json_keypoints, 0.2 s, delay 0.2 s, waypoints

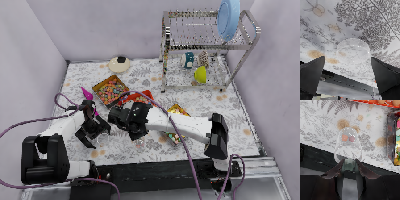R 146 74 142, 27 10 -96, 39 -92 2, 20. L 172 277 24, -5 0 -100, 72 -69 -4, 91. Camera -88 26 831, 52 -2 -86, -5 -100 -1
{"right": {"points": [113.5, 62.7, 257.1, 138.2, 92.7, 141.8, 154.1, 55.6, 142.6]}, "left": {"points": [178.2, 276.3, 144.2, 212.3, 238.0, 22.2, 132.0, 315.2, 26.4]}}

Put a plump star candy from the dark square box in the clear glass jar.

{"right": {"points": [113.5, 63.0, 241.3, 141.2, 90.6, 126.9, 152.7, 63.7, 127.0]}, "left": {"points": [182.9, 275.7, 134.7, 222.7, 238.6, 14.6, 143.8, 314.0, 14.8]}}
